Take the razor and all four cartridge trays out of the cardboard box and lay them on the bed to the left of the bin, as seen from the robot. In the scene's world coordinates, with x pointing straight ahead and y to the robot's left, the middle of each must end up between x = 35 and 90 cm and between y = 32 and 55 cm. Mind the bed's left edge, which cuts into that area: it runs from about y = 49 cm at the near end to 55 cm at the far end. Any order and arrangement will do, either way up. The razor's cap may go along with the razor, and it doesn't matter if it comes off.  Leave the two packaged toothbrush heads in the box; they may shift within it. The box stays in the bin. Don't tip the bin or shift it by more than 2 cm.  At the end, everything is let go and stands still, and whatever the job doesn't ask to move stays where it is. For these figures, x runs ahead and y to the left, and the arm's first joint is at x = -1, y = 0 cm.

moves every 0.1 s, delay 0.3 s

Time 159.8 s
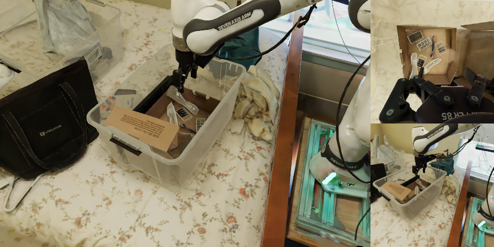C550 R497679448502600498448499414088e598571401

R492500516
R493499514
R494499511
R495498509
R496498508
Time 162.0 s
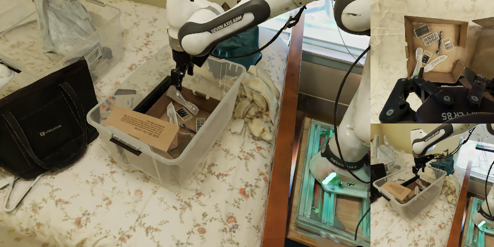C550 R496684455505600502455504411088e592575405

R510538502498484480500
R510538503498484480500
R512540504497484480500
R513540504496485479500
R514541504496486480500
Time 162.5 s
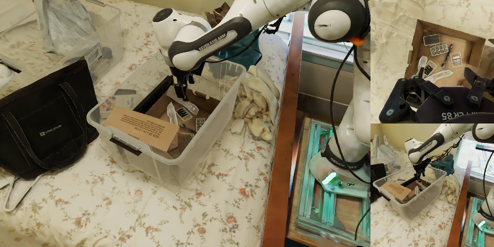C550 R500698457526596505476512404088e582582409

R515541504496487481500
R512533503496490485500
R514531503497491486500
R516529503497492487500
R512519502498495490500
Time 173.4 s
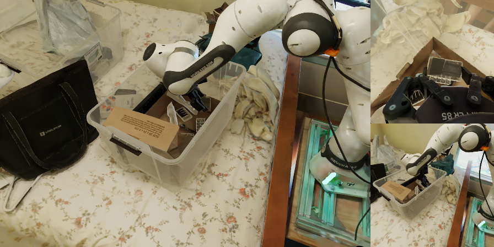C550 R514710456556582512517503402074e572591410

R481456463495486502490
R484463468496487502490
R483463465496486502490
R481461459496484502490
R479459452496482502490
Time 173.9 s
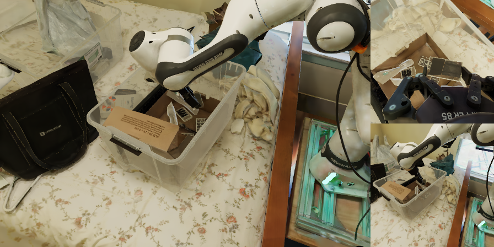C550 R505689439549585518537499407074e578583401

R477458447497481503490
R479464450497482503490
R481470455498484502490
R483476462499486501490
R482480465499487501490
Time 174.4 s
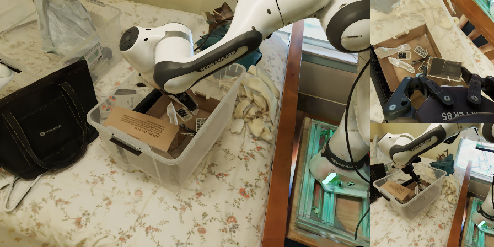C550 R497675421541588524557496418074e582579395

R481483465500486501490
R480484466500486501490
R479485464501486501490
R478486464502486501490
R477488465503486501490
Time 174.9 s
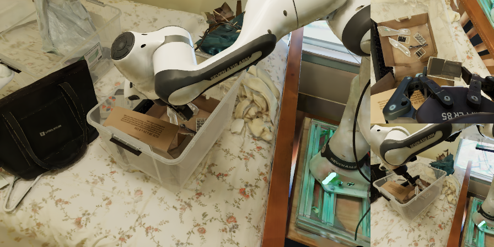C550 R492668404533590528571495430074e584577390

R476492464503486501490
R474495464503486501490
R473498464503487501490
R471501464503487500490
R470504464503487500490
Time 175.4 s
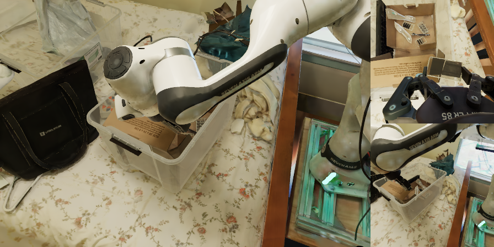C550 R487664387526591534583497444074e584577385

R470505464503487500490
R469510464503488500490
R469514465504488501490
R469516466504488501490
R469523469504488501490
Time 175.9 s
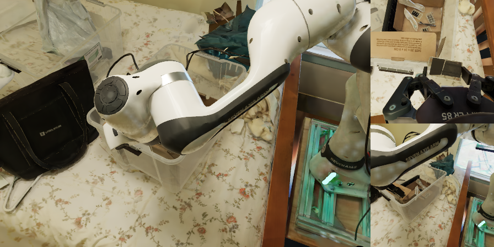C550 R480665371518590539591499459074e580581380

R469529472503488501490
R468532475503489501490
R468539480503489502490
R469543484503489503490
R471545488502490503490
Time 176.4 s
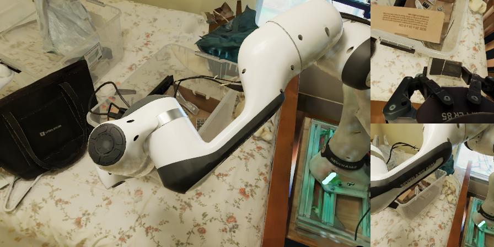C550 R475672358512588546597500474074e573587374

R473547493502490503490
R476548497502490503490
R478547499503491503490
R480548502503491503490
R482549503503491503490
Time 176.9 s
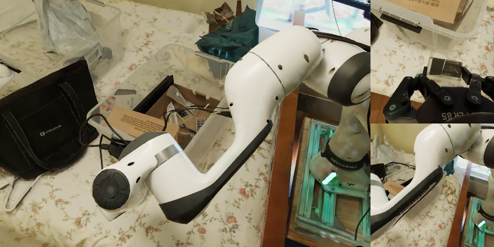C550 R469687352506586550599501486074e567594370

R482549505503492503490
R483550506503492503490
R483550506503493504490
R483551506503493504490
R486536504502495504490
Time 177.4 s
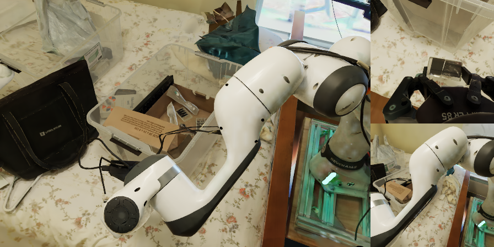C550 R466705352500584554600502497074e563601369

R487537503502496504490
R487539503502496504490
R486544504502496504490
R487547504502497504490
R487545503501498504490
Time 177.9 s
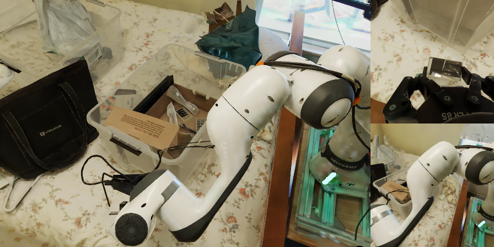C550 R464721355496582556600502505074e559608367

R487538501501498505490
R485531500500499505490
R485525499500500505490
R486521498500500505490
R486518498500500504490
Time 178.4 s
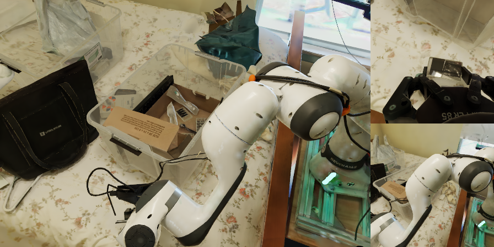C550 R464735357493581558600501509074e556615366

R486517497499500504490
R486516497499500504490
R487515498499500504490
R489511499499501504490
R492507499500501505490
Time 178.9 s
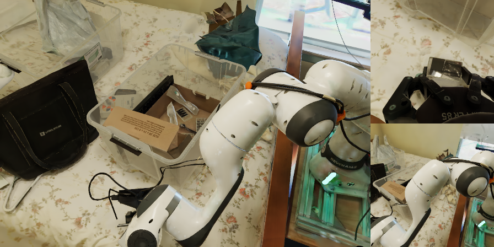C550 R464741357493581559599501510074e555618365

R491505499500500505514
R491505499500500504514
R491505499499500504514
R492505499499500504508
R492505500499500504500
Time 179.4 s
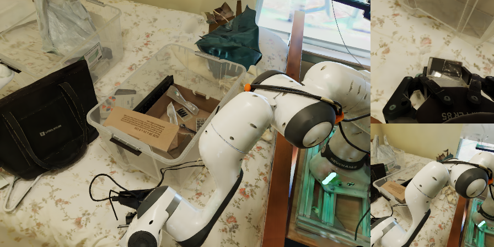C550 R464742357493581559599502510077e554620365

R492505500499500504500
R494505500499501503500
R496505500
R497504500
R497502500
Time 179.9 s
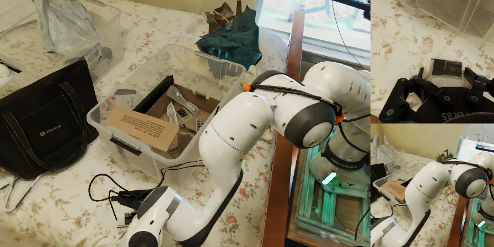C550 R462742356491581559599504510088e554620365

R497501500
R498500500
hold
hold
hold
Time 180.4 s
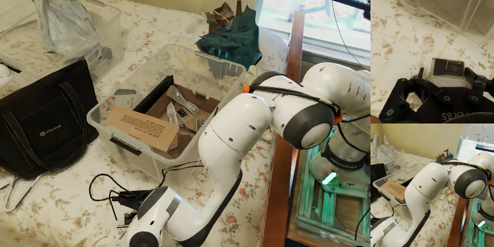C550 R462743357490581558599506509088e554621365

hold
hold
hold
hold
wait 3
R500493501
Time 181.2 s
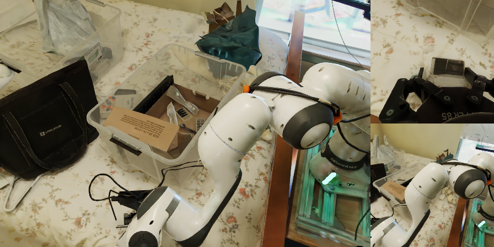C550 R461743356490581558599506509088e554621365

R500486500
R502470500
R505454500
R513434500499501499500
R523420499498503498500
R534414499496504497470
R534435502497503496470
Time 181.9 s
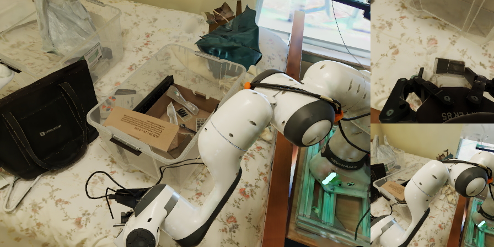C550 R459738355489581557599508509088e555618366

R539437503496503496473
R543438506496504496482
R547431506494505495492
R549424511493506495500
R542442512495504496500
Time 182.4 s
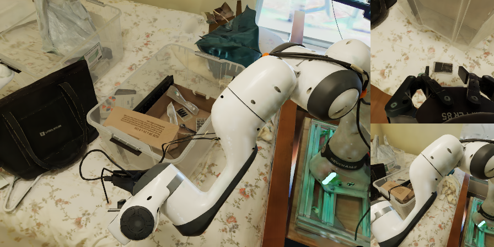C550 R463713353490584553600508505062e563601369

R543442516495504496500
R543448523495503496500
R544447529493503495500
R542452535493502495500
R540458539493502495500
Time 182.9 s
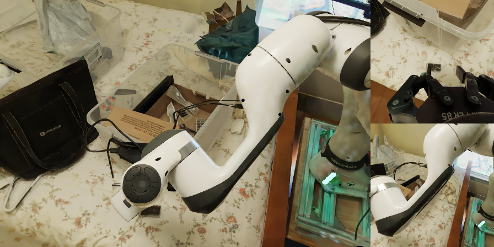C550 R472690354495589546600506499058e574586375

R537468542494501496500
R534475543494500496500
R531480542493500496500
R528485543492499497500
R525488544492499498500
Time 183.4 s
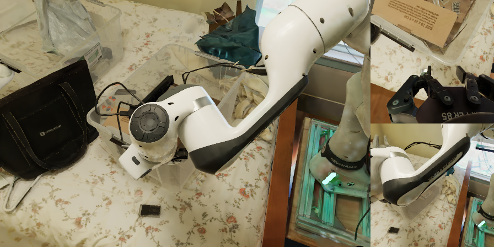C550 R480674367499592538600502497058e587576381

R523490544492499498500
R522493545492499499500
R520495545492499499500
R520497544492499499500
R519500543491499499500
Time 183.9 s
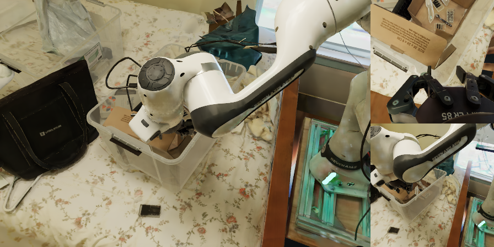C550 R486669384504595531600497497058e596571385

R518502543491499499500
R518503542491499499500
R517507541491499500500
R517510540491499500500
R517511539491499500500
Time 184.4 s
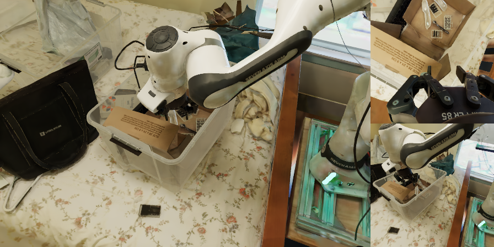C550 R489669402506597524600494499058e600569389

R516515538491499500500
R515519536491499500500
R514522534491499500500
R513528532491499500500
R511532531491500500500
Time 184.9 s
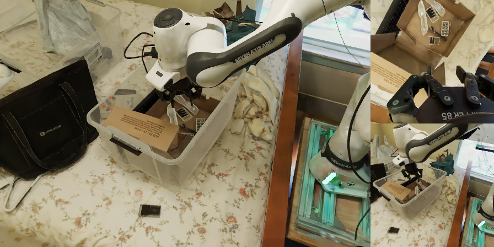C550 R494673419508598515600491501058e600569393

R511533529492500500500
R510535528492500500500
R511536527492500500500
R511536525491501501500
R511537525491501501500
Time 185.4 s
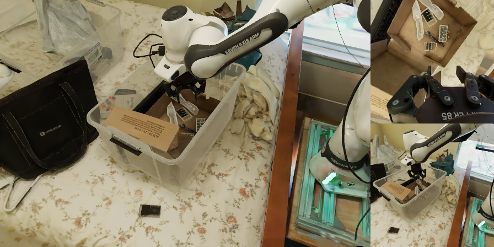C550 R498683433510599507599489503058e598571398

R511538525492501501500
R511537525492501501500
R511538524493501501500
R511538523492501501500
R510537523493501501500
